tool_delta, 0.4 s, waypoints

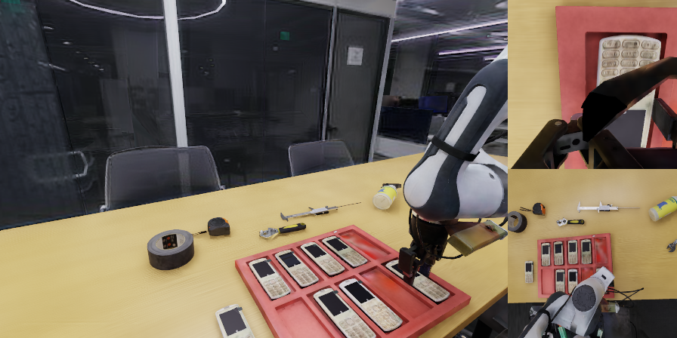R 400 442 493, 0 100 -1, -90 0 -43, 55. Camera 473, 0 31 95, 100 0 0

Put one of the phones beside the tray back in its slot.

R498497499500500501487
